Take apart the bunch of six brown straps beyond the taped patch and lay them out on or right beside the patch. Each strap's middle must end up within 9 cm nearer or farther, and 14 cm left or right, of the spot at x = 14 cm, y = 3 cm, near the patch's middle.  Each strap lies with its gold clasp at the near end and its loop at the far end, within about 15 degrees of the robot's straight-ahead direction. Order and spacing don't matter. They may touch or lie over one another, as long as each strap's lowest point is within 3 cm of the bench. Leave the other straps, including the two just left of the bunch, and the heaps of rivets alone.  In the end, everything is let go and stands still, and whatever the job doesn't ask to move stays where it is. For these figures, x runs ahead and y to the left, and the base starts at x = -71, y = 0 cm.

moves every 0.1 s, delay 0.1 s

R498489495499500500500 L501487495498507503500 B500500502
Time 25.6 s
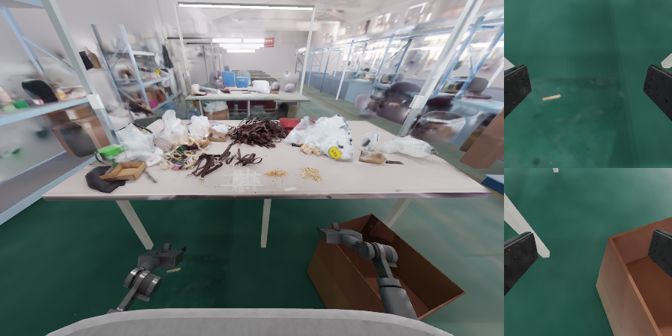C533 R609701391502565576600501497093e610662253 L398720375502569572600499498094e385664239 E500534

R495477492498499500500 L499474490497515507500
R495473491497499500500 L498469489497517508494
R495473491 L498470488497517508494
R495474491497500499500 L498469489497517508494
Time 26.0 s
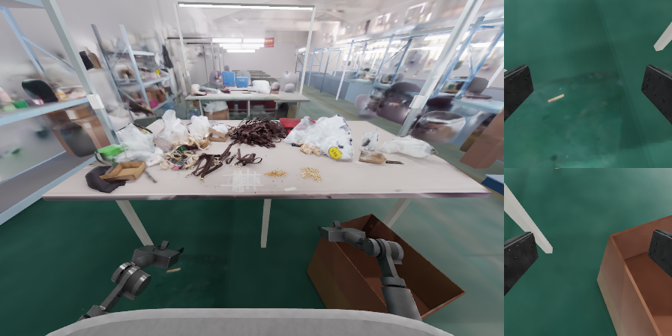C533 R607691387502568573600501497093e609661254 L399708370511573567596509474089e370660242 E500534

R495474491497500499500 L499470489497517507500
R494471492498499500500 L499469489497517507495
R495473492497499500500 L499469488497517508500
R495473492 L499469489497518508500
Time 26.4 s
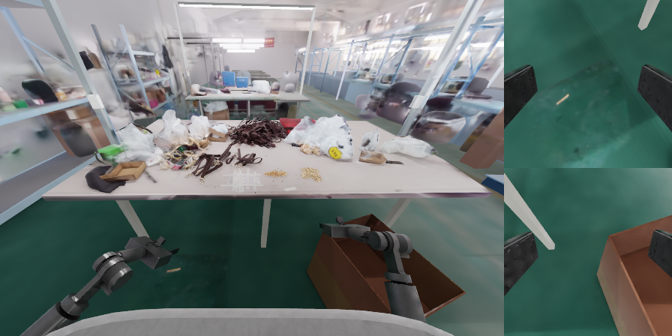C533 R605680382501572570600501497093e609661258 L399696365519578559585517450083e345643254 E500534

R495472492498500500500 L499469489497518508500
R495473491497499500500 L494469487497519510494e417353584
R495473492498499499500 L486463492498518511494e463393548
R495472492498500499500 L493464491498518509495
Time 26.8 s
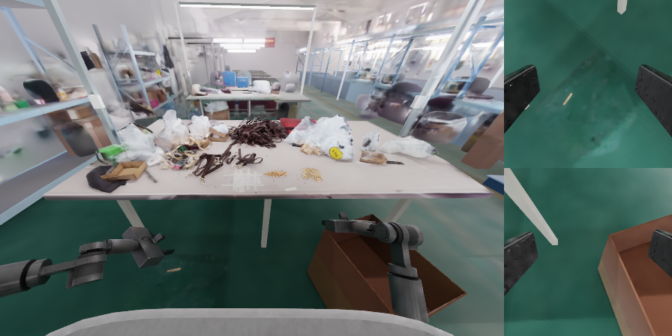C533 R604669378502574567600501497093e609657263 L399684360523584550566524429078e316604279 E500534

R495471491497500500500 L501464492498517507500
R495471491497499500500 L500466490497516507495
R495471491497499500500 L501467490496516506500
R496483495 L501478493499508504500
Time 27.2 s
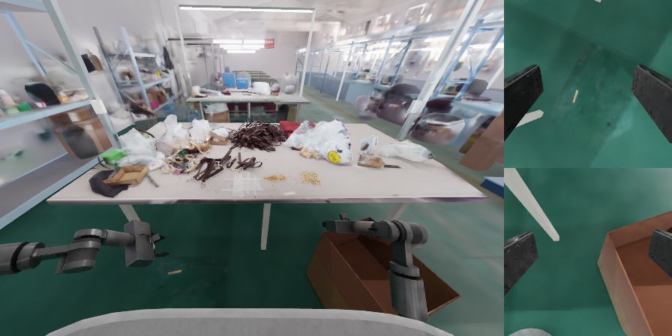C533 R603666379500577564600501499093e612655269 L402679356526588540547525415073e317592282 E500534

R496483496 L501478493499508504500
R495475492498499499500 L502472488497515506500
R495472490497499499500 L502468488496516507494
R495471491497500500500 L502467489497516507494
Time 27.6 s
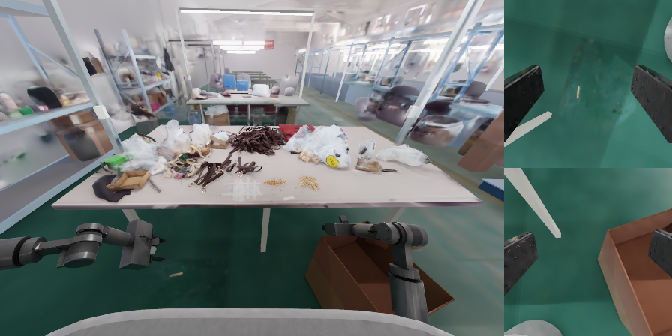C533 R598668373499579561600500500093e607657266 L397681348523593530525524406069e314592282 E500534

R495471491 L503466488497517507495
R495471492498499500500 L502467488497516507500
R495471491497499499500 L502466489497516507495
R495472491497499499500 L502467489498516507500
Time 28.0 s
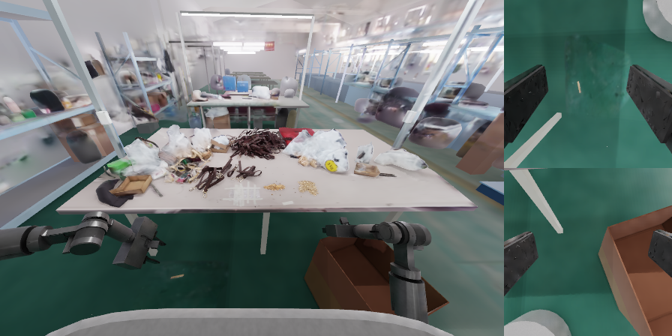C534 R600663368500581558600501499093e610653267 L402675344519596518496519402063e320587289 E500534

R495471491497499500500 L502467489498516506495
R495471491 L502467488497517506500
R495471491498500500500 L502466488497517507500
R495472491497500500500e502474508 L502467488498516507500
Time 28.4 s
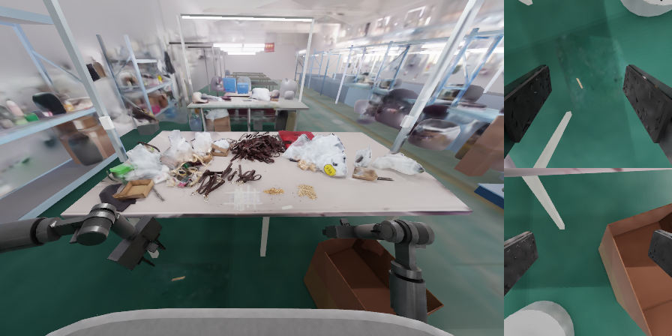C533 R600665365499584555600501501093e613656271 L405675338512599509471512405059e328591292 E500534

R495471491497499499500 L503467488498517507494
R495471491497499499500 L503467488498517507494
R495471491 L503467488498517507495
R495471491498499500500 L502468489496516506500
